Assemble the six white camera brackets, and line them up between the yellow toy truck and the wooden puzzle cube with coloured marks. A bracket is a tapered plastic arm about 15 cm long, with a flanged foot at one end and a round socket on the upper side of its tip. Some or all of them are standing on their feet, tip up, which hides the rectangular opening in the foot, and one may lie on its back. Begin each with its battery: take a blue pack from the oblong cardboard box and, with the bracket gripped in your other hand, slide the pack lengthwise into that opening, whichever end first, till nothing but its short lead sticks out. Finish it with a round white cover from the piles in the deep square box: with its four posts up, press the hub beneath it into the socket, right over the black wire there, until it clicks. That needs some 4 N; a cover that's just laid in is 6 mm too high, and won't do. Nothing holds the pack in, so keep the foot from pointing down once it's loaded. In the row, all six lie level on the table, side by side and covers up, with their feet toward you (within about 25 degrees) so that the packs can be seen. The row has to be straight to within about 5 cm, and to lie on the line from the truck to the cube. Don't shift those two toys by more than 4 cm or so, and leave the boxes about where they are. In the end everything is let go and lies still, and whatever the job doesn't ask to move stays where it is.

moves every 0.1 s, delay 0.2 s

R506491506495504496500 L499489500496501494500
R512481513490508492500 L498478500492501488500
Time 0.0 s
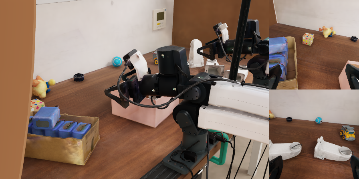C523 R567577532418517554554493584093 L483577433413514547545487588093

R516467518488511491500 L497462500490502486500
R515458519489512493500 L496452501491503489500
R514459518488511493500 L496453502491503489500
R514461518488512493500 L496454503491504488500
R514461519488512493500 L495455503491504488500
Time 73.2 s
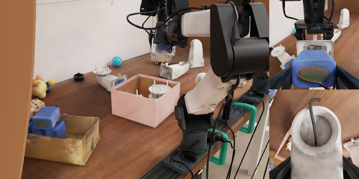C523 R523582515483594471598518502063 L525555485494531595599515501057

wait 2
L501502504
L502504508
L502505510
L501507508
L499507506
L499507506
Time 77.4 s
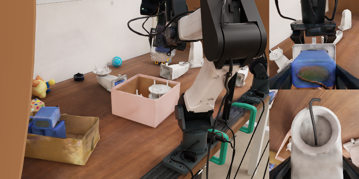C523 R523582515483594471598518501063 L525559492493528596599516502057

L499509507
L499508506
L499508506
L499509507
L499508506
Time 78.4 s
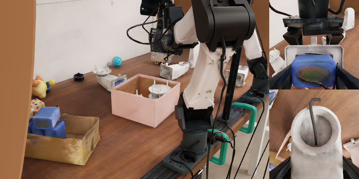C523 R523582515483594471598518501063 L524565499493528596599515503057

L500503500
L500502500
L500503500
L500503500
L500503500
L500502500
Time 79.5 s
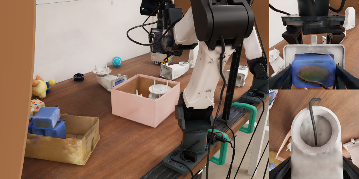C523 R523582515483594471598518501063 L524565499493528596599515503057

L501504499
L501503499
L500502499
L501495492
L502488484
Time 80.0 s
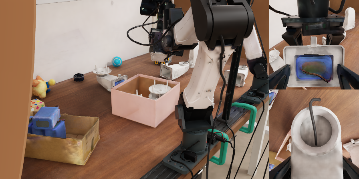C523 R523582515483594471598518501063 L524565499493528596599515503069

L503478478
L503473477504500501500
L501480485504500501500
L500487494503500500500
L499495499
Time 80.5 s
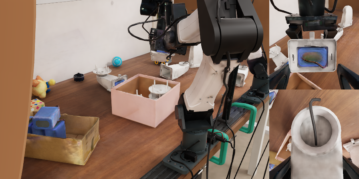C523 R523582515483594471598518501063 L526561492493529595599515502069

L499496499
L499495499
L499495499
L500495500
L499494500
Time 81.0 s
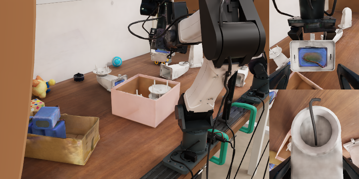C523 R523582515483594471598518501063 L526561491493530595599515502069

L499495500
L499495500
L499496501
L499497501
L500498501
hold
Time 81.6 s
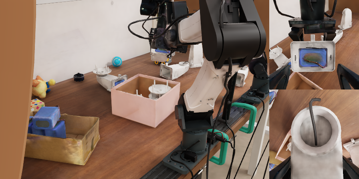C523 R523582515483594471598518501063 L526560491493529596599515503069

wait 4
R495498507504497501490 L489502491498500500500
R490496513507493501490 L477505481497500501500
R485495519510490502490 L471505475496501502500
R488500516509492501490 L484503482498504502500
R490504517510491500490 L487506482497506502500
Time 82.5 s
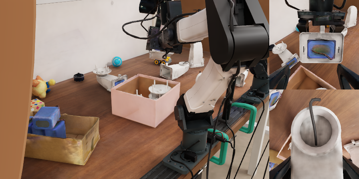C523 R520580517482595474598521507063 L517561486488532594599514508069

R489504519511490500490 L484507479496507502500
R486504523513489501490 L477507475495506503500
R490505519511491500490 L488501484498507504500
R491506519511491500490 L489499485499508504500
R489506520512490500490 L484503481497508503500
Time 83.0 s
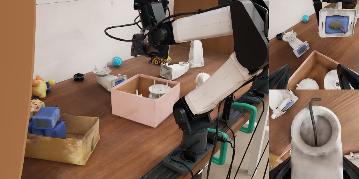C523 R515580523481597482595522521063 L506564477487538592599513508069

R487506523513489500490 L476505477496507503500
R491506519511491499490 L486504486498508504500
R491508519511491499490 L487503486499509505505
R489508521512490500490 L483505482497508504505
R487509524514489500490 L475507478496506504500
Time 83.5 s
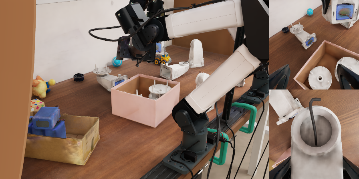C523 R510580528481598489591522534063 L496565468489543590599513506071

R491508520512492499490 L483504486498507505500
R489508522512492500490 L483503486499508506500
R486509524513491501490 L479504482498507505500
R483510527514489502490 L472506477497506505500
R489509523512492501490 L481504485498507506500
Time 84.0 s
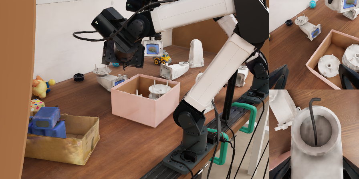C523 R505582533480598498586519548063 L485568459490549586599512505073

R490510524512492500490 L481504486498507507500
R489511525513491500490 L478505482498507506500
R487515528514490500490 L470508477497505505500
R490512524512493500490 L479507484498506505500
R492513524513493499490 L479506485498506505500
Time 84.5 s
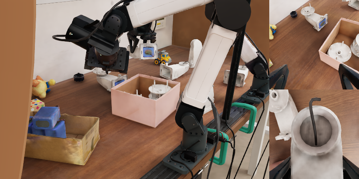C523 R499586539476597506578516561063 L473570450490554583599513503073

R491516525513492499490 L477506482497505504500
R490522527514490499490 L470509476496504504500
R497524523511493496490 L479509483497504504500
R499528522510494494490 L478510482496505504506
R496530523510495496490 L475511479495504503506
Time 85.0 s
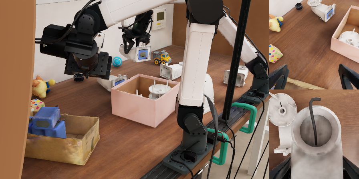C523 R493588545469594515569512571063 L462571442490557581599516501073

R492532524511494497490 L469514474494503503500
R498529520509496495490 L478514480495503502500
R499531518506498494490 L479514480495503501500
R497533517505500496490 L476514478494503501500
R493534518505501497490 L472516475494503501500
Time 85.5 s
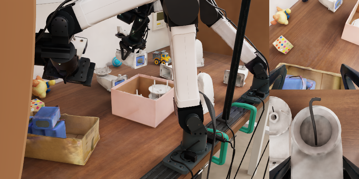C523 R489596550468593519563506578063 L452572434490561579598518499079

R495527516504502497490 L479516480494503500500
R497523512504502497490 L484515483495503500500
R494516511505503500490 L486514485496503500500
R493510511505503501490 L487514486496502499500
R496511509504503500490 L490515488497502498500
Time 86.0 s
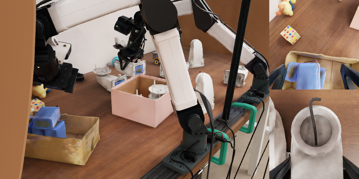C523 R487607552470594519562504578063 L441574426489565575598519498079

R497514508504503498490 L493514491497502498500
R497513508504503499490 L494513492498502498500
R496510508504503499490 L495513493498502498500
R496507508504503500490 L496513493498502498500
R496507508504503500490 L496513493498502498500
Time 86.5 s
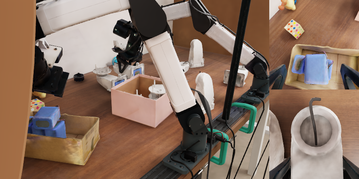C523 R486610552470594519562504578063 L437575422489567573598520497079

R496507508504503500490 L496513494498502497500
R496505508504503500490 L498513496499502497500
R496503508504503501490 L501512497499502497500
R497501508505503501490 L502511498
R497501508505503501490 L502511498
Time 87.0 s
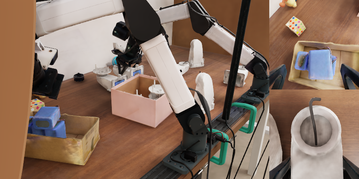C523 R485612552471594518562504578063 L435576421489568572598520496079

R500502507504503500490 L502511499
R500502506504503499490 L503512499
R501503505503502499490 L502510499
R501503503 L502506500
R500503501 L502504500
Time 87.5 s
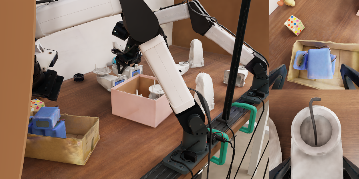C523 R485612554470593522563502578063 L435578420491569572598518495079

R500503500 L502502500
R501503499 L502502500
R500502499 L502502500
L502502501
L502502501
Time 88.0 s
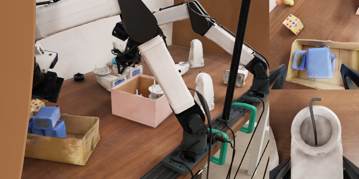C523 R485612555471593523564501577063 L435578420491569572598518494079

L502502501
hold
hold
hold
hold
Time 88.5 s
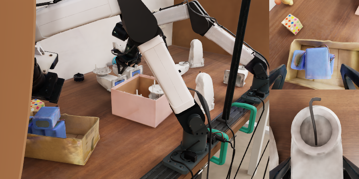C523 R485612555471593523564501577063 L435579420492569572598517494079

R500505499 L494513496500500497500
R500509499 L489526492500500493500
R500510499 L489525492500500494500
R503514498 L491513494
R503516498 L493497496499500503500
R503515498 L493492498499500504500
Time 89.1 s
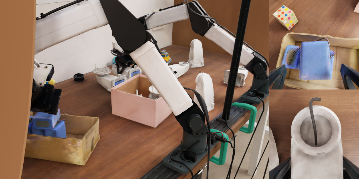C523 R484613555469592524564501577063 L434588419499569572600507495079

R504513497 L493492498499500504500
R504509498499500498520 L493492498499500504500
R503506498499500499520 L493492498499500504500
R503505498499500499516 L494493498499500503500
R503505498 L497496499
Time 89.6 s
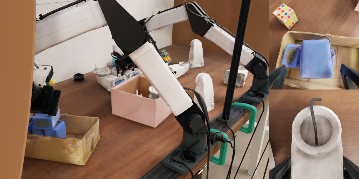C523 R484616555470592524564501577081 L433587419498569572599509495079

R504505498 L499498499
R503505498
R503489498
R502473499
R499464500500500502500
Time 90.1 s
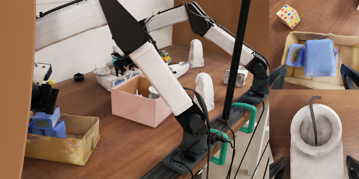C523 R485617555471593523564501577081 L432587418496570572599510495079

R492451503502501507500
R497445502503503508500
R496441503503503509500
R503442506503510509500
R511449509502517508500
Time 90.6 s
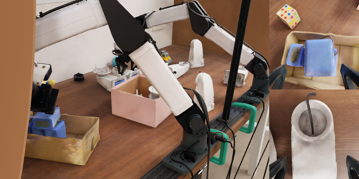C523 R487609554473594522565501576081 L432587418496570572599510495079

R520459511501523506500
R527468511500526503500
R530474513500528502500
R530477514500529502500
R530477515501529503500
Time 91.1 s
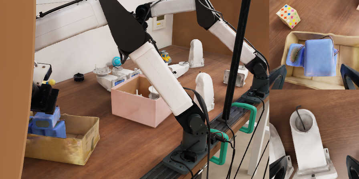C523 R493599555476593528581503559081 L432587418496570572599510495079

R531476517501530503500
R532476518501530503505
R532476519501530503505
R532478518501530503500
R532480518501530503500
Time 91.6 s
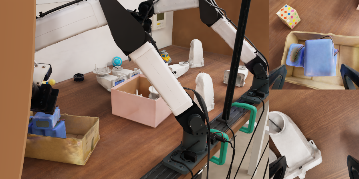C523 R504597557488594531596503528086 L432587418496570572599510495079

R532481517502530503500
R532482516502530503500
R532482516502530503500
R532483516502530503500
R533484516502530503505
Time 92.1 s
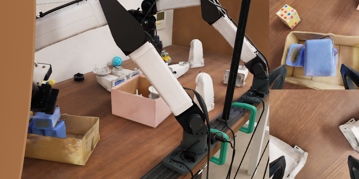C523 R516596560500595531600502494086 L432587418496570572599510495079

R533485515502529502505
R533486515502529502500
R532488514502529502500
R532489514502529502500
R533490513501529502500
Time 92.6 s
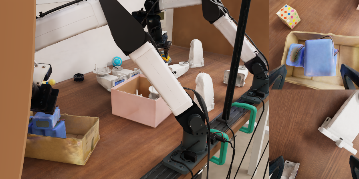C523 R527597563512596527591500460090 L432587418496570572599510495079

R531491512501527502500
R527491510501524503500
R522491507501521503500
R516489504501514503500
R514488504501512502500
